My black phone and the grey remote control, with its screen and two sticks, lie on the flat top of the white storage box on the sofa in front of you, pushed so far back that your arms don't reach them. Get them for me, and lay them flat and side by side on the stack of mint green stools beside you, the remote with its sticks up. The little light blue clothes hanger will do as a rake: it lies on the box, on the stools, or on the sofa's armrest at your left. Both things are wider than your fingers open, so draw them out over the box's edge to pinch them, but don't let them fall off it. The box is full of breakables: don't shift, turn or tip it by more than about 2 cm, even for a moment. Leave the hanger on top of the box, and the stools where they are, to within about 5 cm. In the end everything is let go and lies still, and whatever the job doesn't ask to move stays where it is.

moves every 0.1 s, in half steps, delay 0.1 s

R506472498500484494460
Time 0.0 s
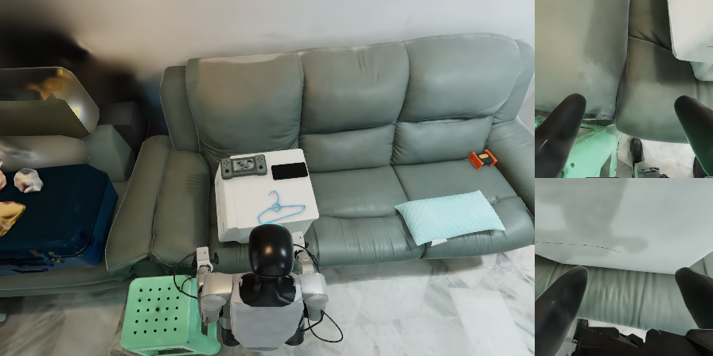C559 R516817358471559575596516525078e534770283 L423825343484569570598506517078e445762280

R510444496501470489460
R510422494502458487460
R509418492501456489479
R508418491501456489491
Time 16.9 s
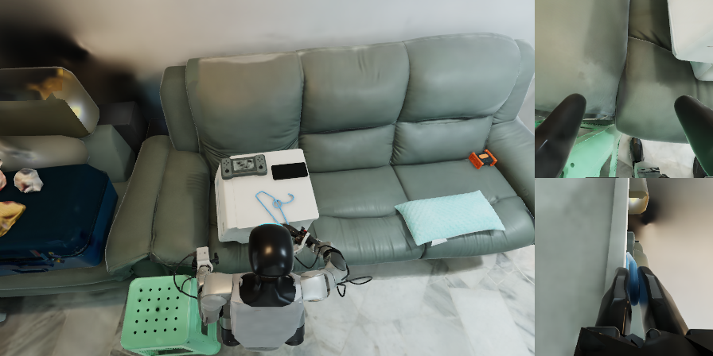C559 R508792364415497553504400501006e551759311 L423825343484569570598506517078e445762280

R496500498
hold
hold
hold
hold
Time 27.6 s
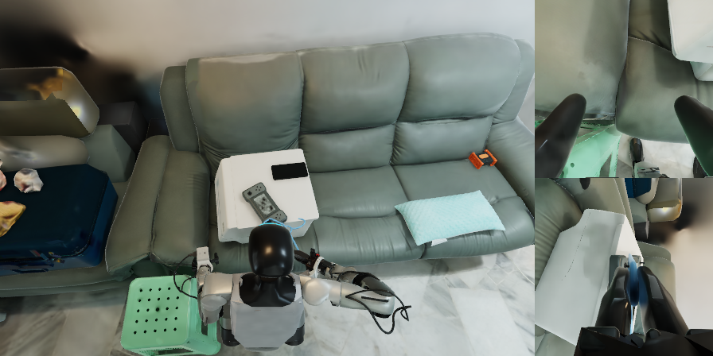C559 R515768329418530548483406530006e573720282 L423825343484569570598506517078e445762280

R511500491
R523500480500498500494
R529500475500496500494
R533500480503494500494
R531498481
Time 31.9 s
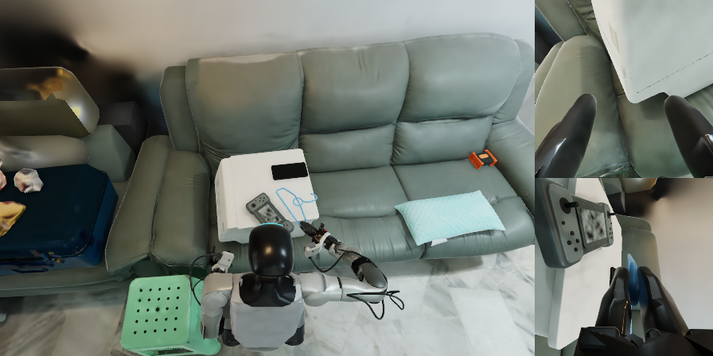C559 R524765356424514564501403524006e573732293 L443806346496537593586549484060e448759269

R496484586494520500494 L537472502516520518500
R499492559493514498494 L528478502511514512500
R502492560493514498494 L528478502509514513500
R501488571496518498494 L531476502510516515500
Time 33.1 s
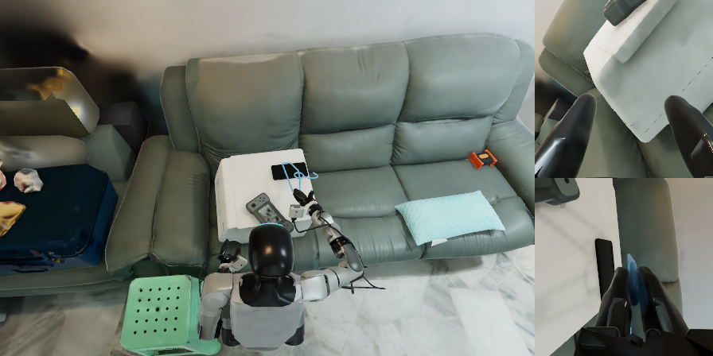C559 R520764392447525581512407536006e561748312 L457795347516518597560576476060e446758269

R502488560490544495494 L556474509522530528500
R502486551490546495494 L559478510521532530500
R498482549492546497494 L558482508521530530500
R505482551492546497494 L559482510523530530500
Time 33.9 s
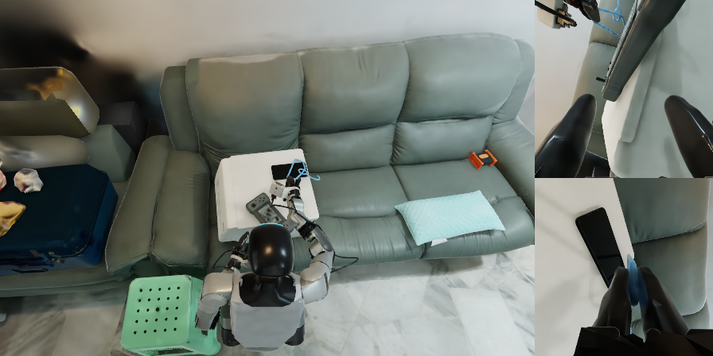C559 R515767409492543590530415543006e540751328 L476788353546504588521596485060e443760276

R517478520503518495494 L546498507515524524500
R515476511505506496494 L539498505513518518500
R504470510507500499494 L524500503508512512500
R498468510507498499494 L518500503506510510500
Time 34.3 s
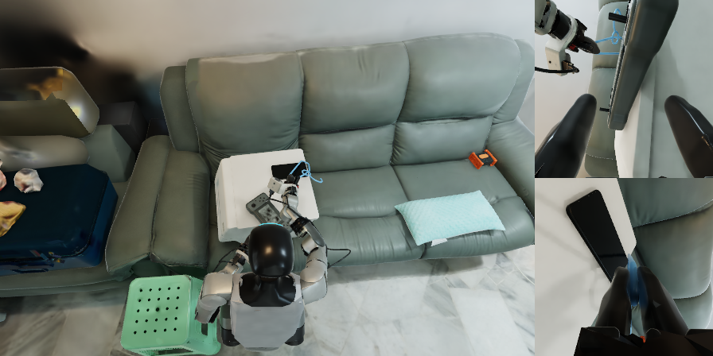C559 R517769411503546589533416543006e534749332 L483787354557503582506599492060e442761281

R498468510507498499494 L518498503508510509500
R499470508507500499494 L520498504508510509500
R500480506507500499494 L520498504506510510500
R500488503 L520496504506510510500
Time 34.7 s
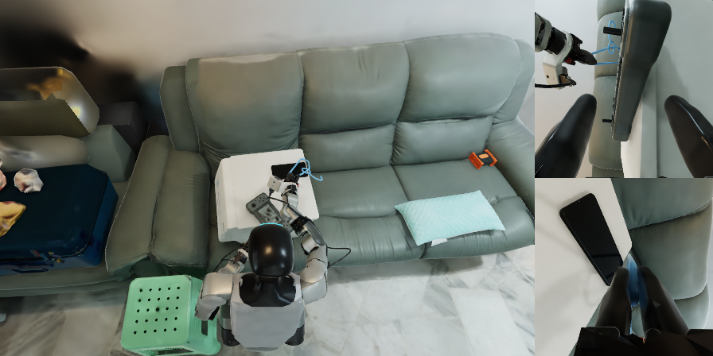C559 R517766411502545589533415542006e534748332 L486787355562503579500600496060e442761283

R501494502 L520496504506510510500
L515496502507506505500
L510496502
L504498502
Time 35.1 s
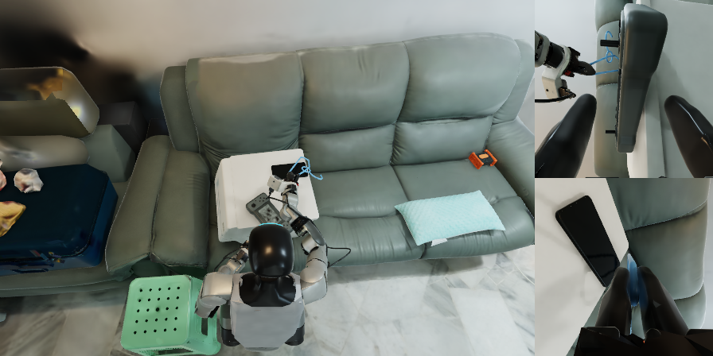C559 R516765412502543590533414540006e534748332 L488787355565504576495600499060e442761285

L506496500
L504496502
L504496502
L503496500
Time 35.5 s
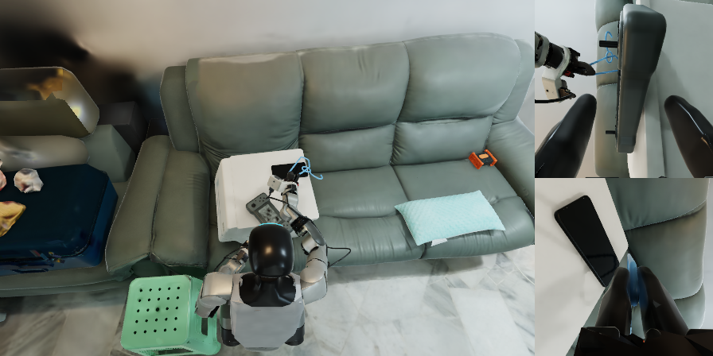C559 R517765412502543590533414540006e534748332 L489787355565504576495600499060e442761285

hold
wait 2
L513500515500500500495
L524502527500500500495
L528510532
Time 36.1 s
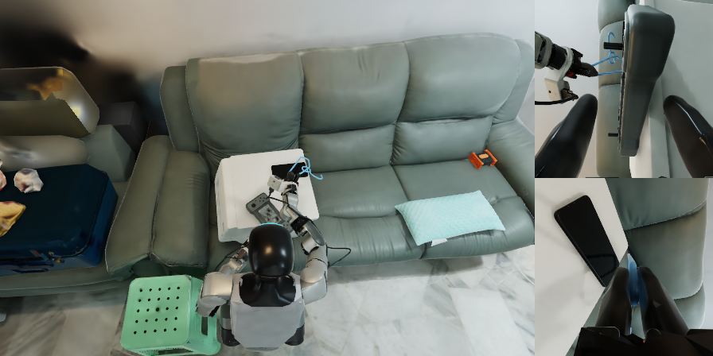C559 R517765412502543590533414540006e534748332 L491786357566502575496600501057e443762286

L513514518
L510514515
L510510515
L512508516
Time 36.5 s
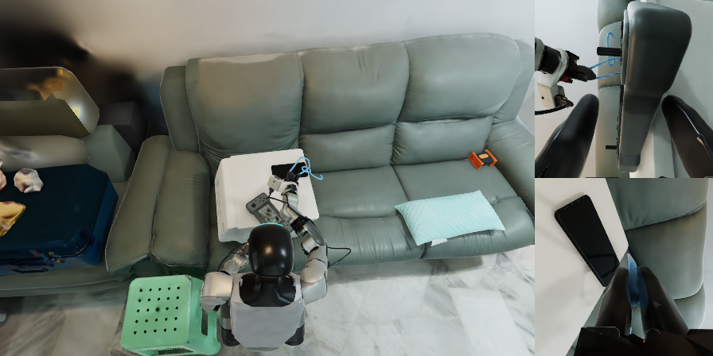C559 R517765412502543590533414540006e534748332 L494786361566502575496600500056e446763291

L512508514
L511508512
L511508512
L511506512
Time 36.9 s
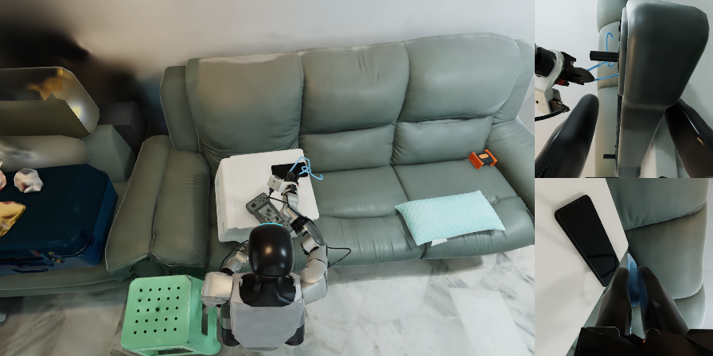C559 R517765412502543590533414540006e534748332 L496787363565503576496600500056e448763293

L509506511
L505504506498502501460
L500504503498500501460
L500502500498500501460
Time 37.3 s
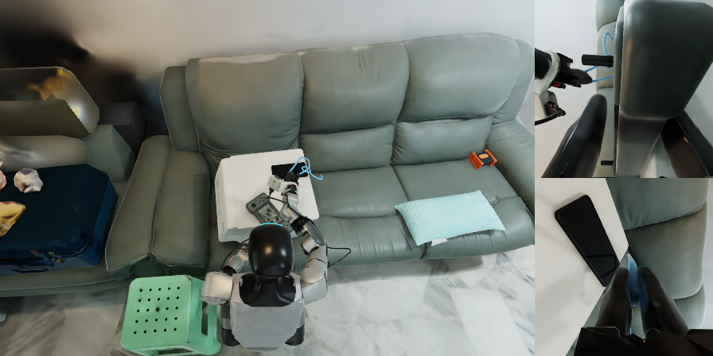C559 R517765412502543590533414540006e534748332 L497788365565504575495600499038e449763295

L500498503500500500468
L501498502500500500468
L501498502500500500468
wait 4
L480468504502494499490
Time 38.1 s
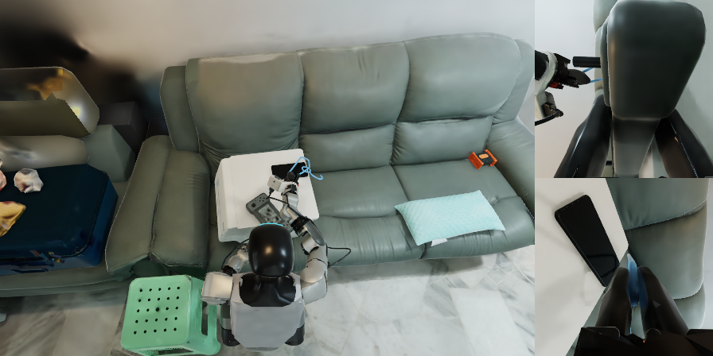C559 R517765412502543590533414540006e534748332 L497788365565505575494600499033e448763295

L458438507502488499490
L433440511502480496490
L419444523508474493490
L416456526510474494490
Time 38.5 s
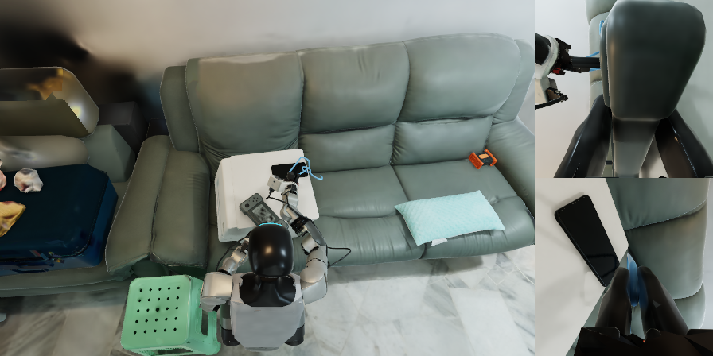C559 R517765412502543590533414540006e534748332 L490785364560510579492599494033e444762290

L441464520510480494490
L438464520512480495490
L429466519512478495490
L415464521512474495490
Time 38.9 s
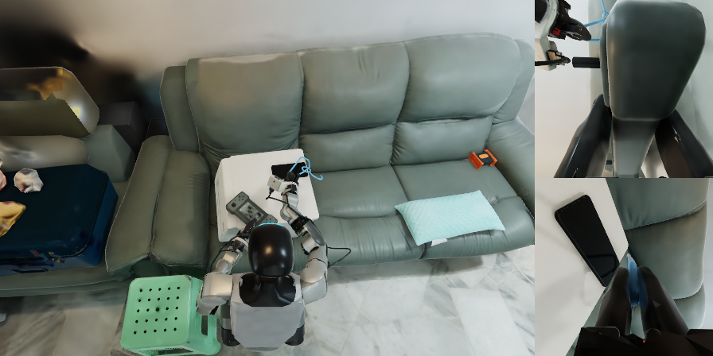C559 R517765412502543590533414540006e534748332 L478783366550510586493599493033e442761287

L431466521512478495490
L432466517510478496490
L427468513510478496490
L410470515509474498490
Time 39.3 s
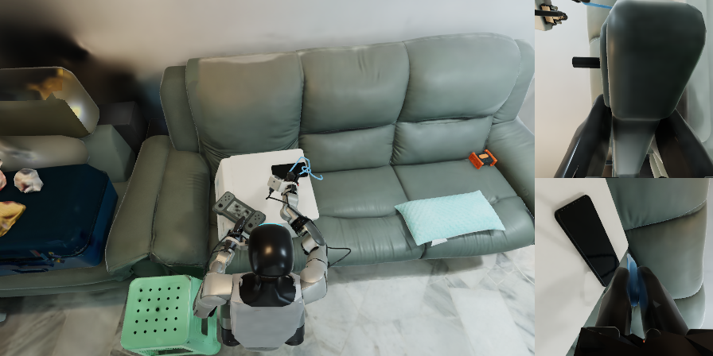C559 R517765412502543590533414540006e534748332 L467781368538510592494600492033e440760285

L428470515510478499490
L430472511510478499490
L424474508508476501490
L407474507507472502490
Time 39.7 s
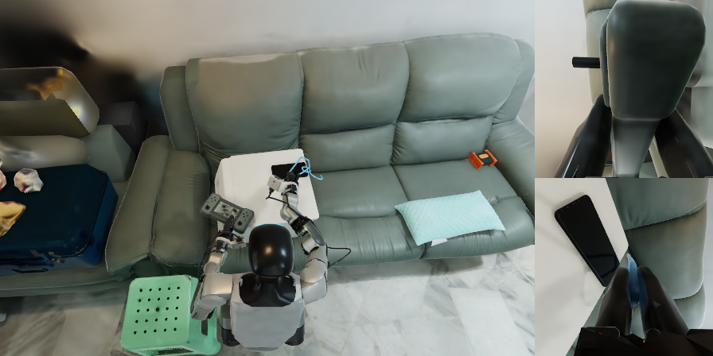C559 R517765412502543590533414540006e534748332 L455781369526511596495599490033e438759283

L424472508508476501490
L427474505508478501490
L423478501507476502490
L406480499504472505490
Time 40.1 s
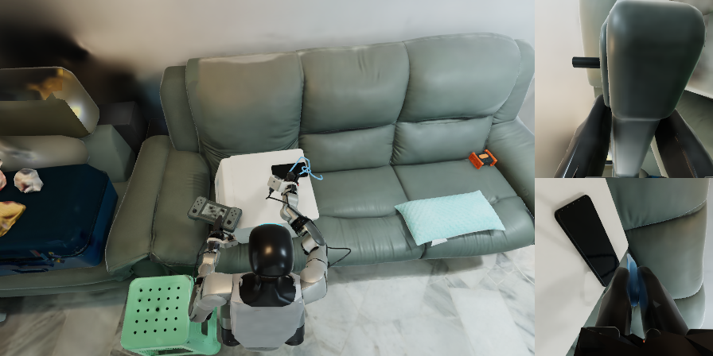C559 R517765412502543590533414540006e534748332 L443781369513513598497599488033e437758281

L421480500504476505490
L421480497504476505490
L418484494503474503490
L403486492502470506490
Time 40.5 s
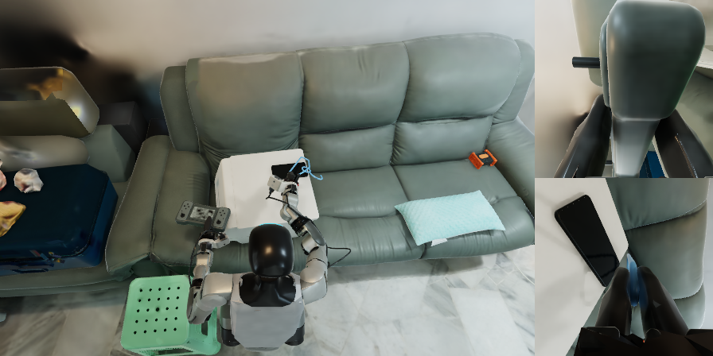C559 R517765412502543590533414540006e534748332 L432782368500516599499599484033e436758280

L419482496505476506490
L423484491502476506490
L417486485500474506490
L406486481500470506490
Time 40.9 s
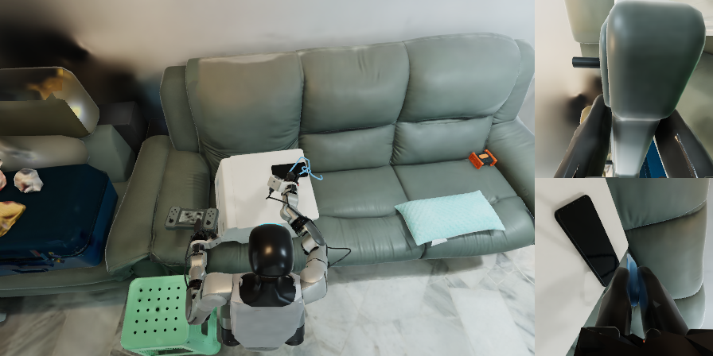C559 R517765412502543590533414540006e534748332 L421783366486520597501598480033e435757279

L398488475497466505490
L403490471495466504490
L413488470495470504490
L410486467497468505490
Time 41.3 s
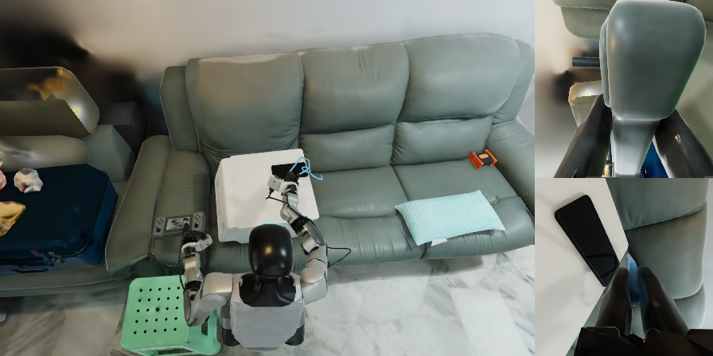C559 R517765412502543590533414540006e534748332 L408786361470528591507596473033e434757278

L409488463494468505490
L414488466495470507490
L413488459494466505490
L412490454494466505490
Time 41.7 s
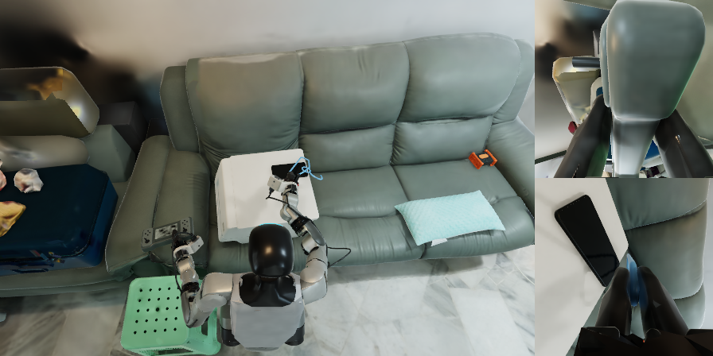C559 R517765412502543590533414540006e534748332 L396788355456535583515594468033e434756277

L421486458495468507490
L423488451495466507490
L423488445494464505490
L431486451497470505490
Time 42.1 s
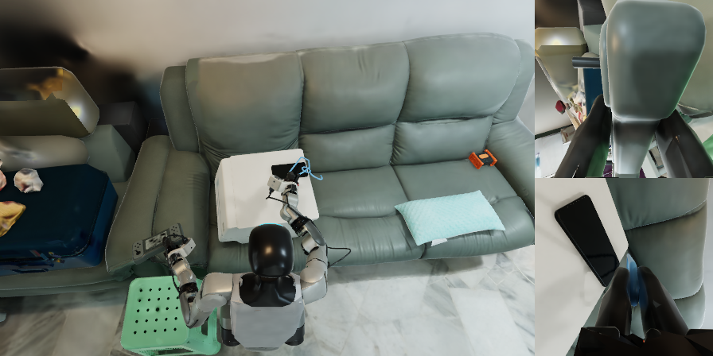C559 R517765412502543590533414540006e534748332 L387791347443542571523591465033e434756277

L432488443495468504490
L433490436494466502490
L440488444495468504490
L439490436495466507490
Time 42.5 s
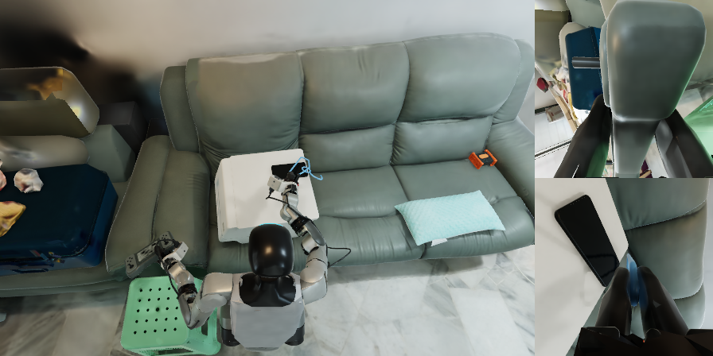C559 R517765412502543590533414540006e534748332 L380793339434549558534587465033e434756277

L439492431494464505490
L446488441495470507490
L446490435495468507490
L449496430495466507490
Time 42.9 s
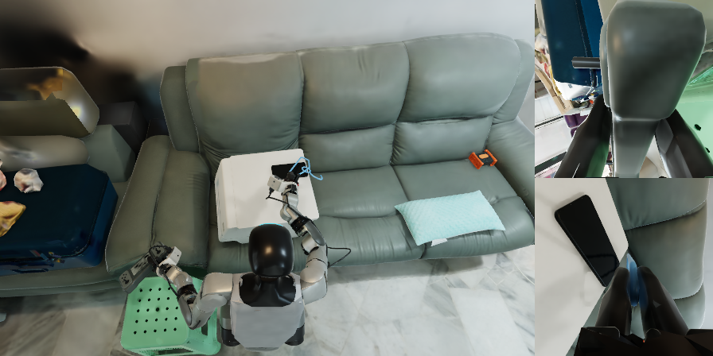C559 R517765412502543590533414540006e534748332 L374796329427554543543584468033e435757277

L455496436495468507490
L457500429494466508490
L460504424497464508490
L464502431497468508490
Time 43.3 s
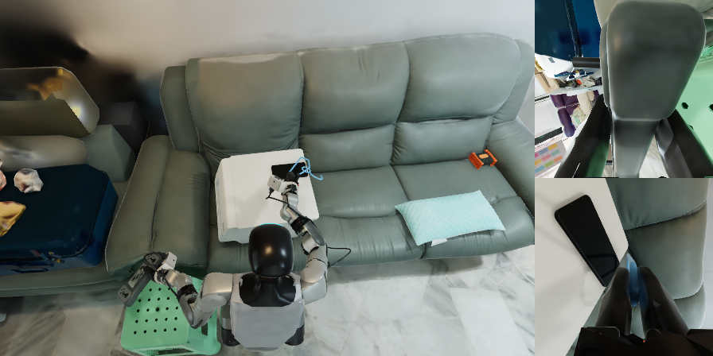C559 R517765412502543590533414540006e534748332 L371801319423558528552581474033e436757278

L464504425495468510490
L465504430495470512490
L468506433496472511490
L470494444495480512490
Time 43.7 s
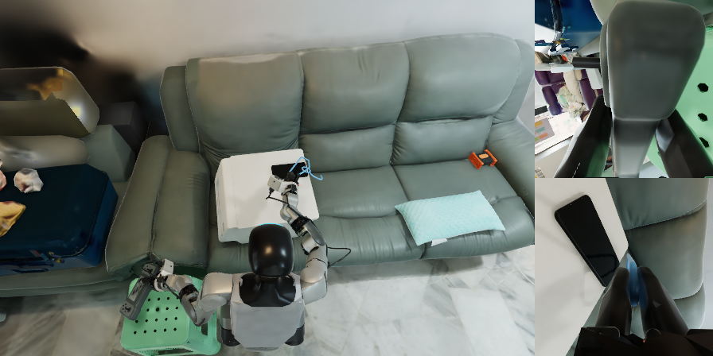C559 R517765412502543590533414540006e534748332 L370807310421560513558580483033e437759279

L472490453493484514490
L474492461495486512490
L476494460495486512490
L476492460495488512490
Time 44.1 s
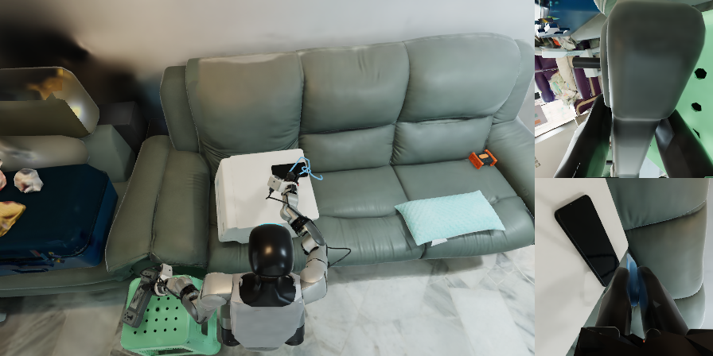C559 R517765412502543590533414540006e534748332 L370810305421561506560579488033e438759281

L475488466493490514490
L474486470496492514490
L477486470495492512490
L477486470495492512490
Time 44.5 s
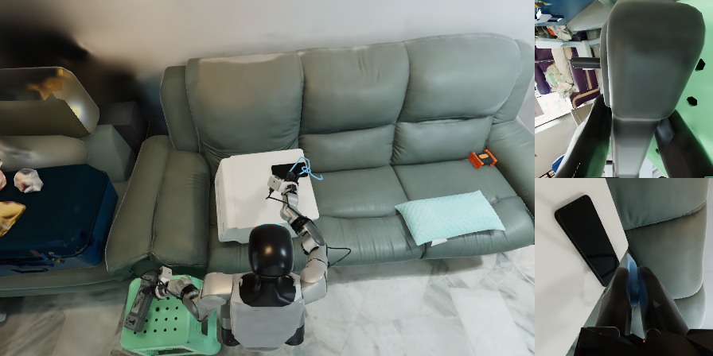C559 R517765412502543590533414540006e534748332 L370812301421561501560579491033e438760283

L475486469493492514490
L475482474493494514490
L476480479494496511490
L477478480495498510490
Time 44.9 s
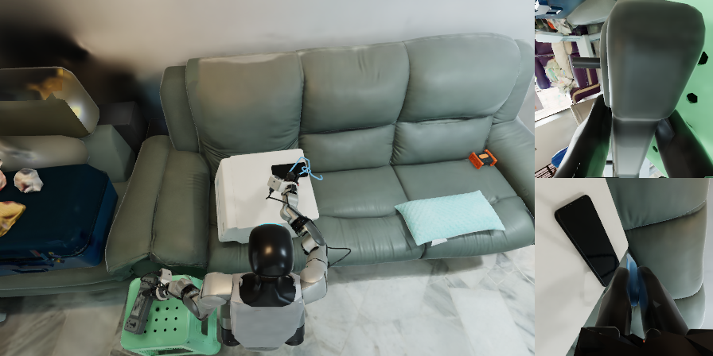C559 R517765412502543590533414540006e534748332 L370814300420560499560580493033e438760284

L477478480495498510490
L477478483495498510490
L478478484495498510490
L483480486495500510490
L485484489497500508490
